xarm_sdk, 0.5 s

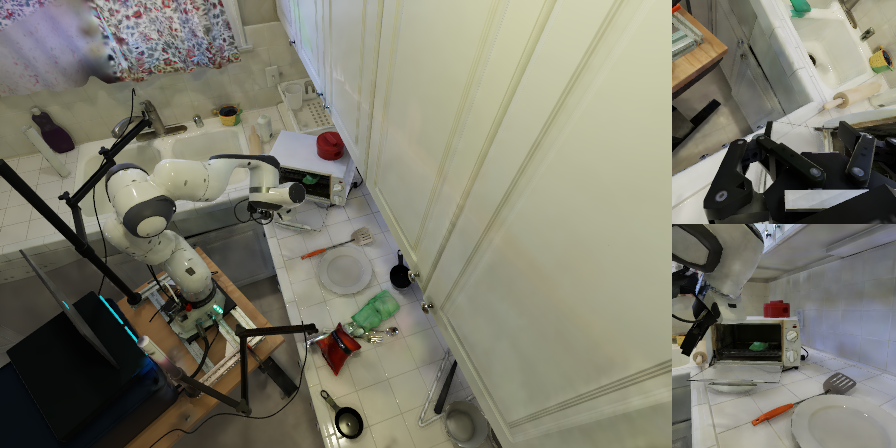R 391 96 148, -2 70 -71, 75 49 45, 88. Camera -72 -787 1290, 42 42 -81, 70 -71 0
arm.set_servo_cartesian([391.1, 95.6, 148.3, 147.4, -32.4, 142.0])
arm.set_gripper_position(850)

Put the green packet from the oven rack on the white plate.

arm.set_servo_cartesian([445.4, 81.2, 140.6, 140.7, -45.4, 123.0])
